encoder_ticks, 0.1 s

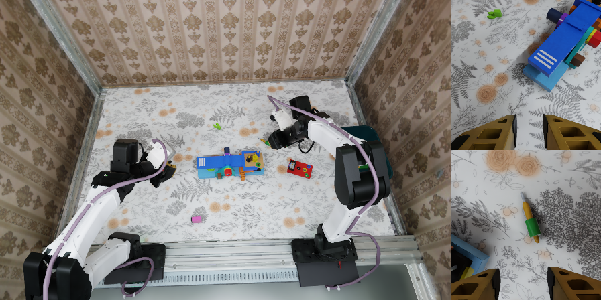R joints 7 101 67 -33 -18 -16, 382 -193 82, 31 36 -88, 51 -85 -17, 38. L joints -13 58 36 -26 28 28, 261 179 150, 50 -56 -67, -74 -67 1, 21. Camera -138 -9 939, 49 1 -87, -3 -100 -2
2124,3201,2805,1677,1840,1862,38,1900,2710,2463,1749,2361,2362,21

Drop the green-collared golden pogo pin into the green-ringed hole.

2118,3215,2759,1784,1827,1723,38,1900,2710,2463,1749,2361,2362,20
